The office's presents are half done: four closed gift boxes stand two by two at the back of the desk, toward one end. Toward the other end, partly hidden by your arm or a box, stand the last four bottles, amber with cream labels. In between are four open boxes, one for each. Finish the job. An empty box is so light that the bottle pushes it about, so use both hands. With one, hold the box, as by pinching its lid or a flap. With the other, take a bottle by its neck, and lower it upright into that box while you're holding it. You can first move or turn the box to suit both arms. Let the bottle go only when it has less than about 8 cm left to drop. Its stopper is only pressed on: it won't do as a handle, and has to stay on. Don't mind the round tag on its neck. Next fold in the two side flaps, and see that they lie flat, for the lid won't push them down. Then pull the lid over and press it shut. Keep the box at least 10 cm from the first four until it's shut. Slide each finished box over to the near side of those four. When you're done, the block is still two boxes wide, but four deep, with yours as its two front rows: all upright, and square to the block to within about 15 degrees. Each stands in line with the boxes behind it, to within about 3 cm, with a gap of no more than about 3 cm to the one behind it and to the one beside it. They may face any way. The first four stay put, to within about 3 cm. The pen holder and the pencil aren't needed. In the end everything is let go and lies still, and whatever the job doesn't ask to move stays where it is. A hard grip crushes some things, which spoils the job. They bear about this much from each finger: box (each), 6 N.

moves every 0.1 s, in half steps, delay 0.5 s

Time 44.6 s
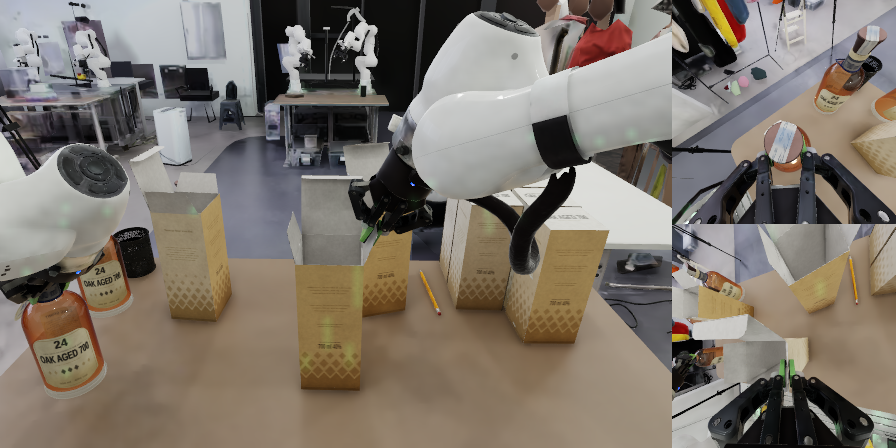C526 R512578400466587536593537496003e604503283 L383599395441571539555500583034e396514258

R502502500501498530497 L591400502496532499490
R504504497501500530497 L589400502496530499490
R502502498500500528497 L589400502498532498490
R502502498502498528497 L591402502498532498490
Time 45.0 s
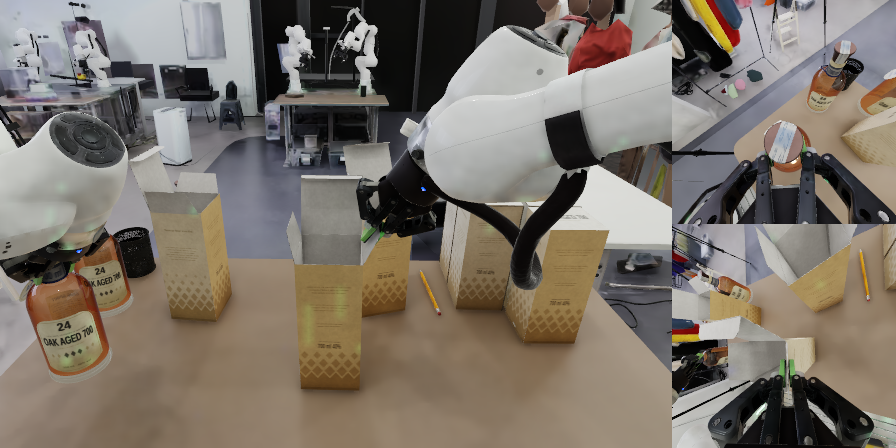C526 R513578400455582536587549496003e607503283 L389588396445572543562500579034e393516255

R502502500501498522497 L589402502496532499490
R500502500501500518497 L592402504496532499490
R500500500501500508497 L592400504496530499490
L591402502496532499490e504480536
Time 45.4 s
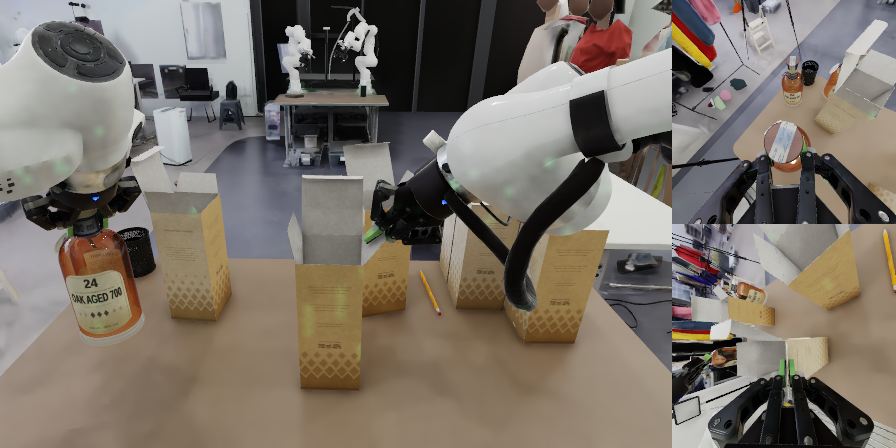C526 R514579400439571537575566497003e614505285 L408568396457573554579501562034e385519252

L591400502496532499490e508478539
L590400504498532498490
L593410501498530500490
L600420502496528499490
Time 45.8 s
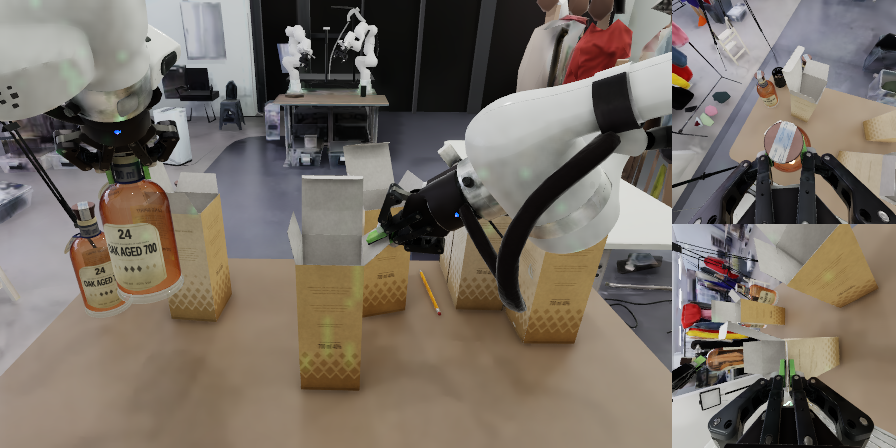C526 R514579400430561537565576498003e622507289 L428548397472575561591501541034e381516257

L608444503496524499490
L614460506498520498490
L619480507500518500490
L619488511500518500490
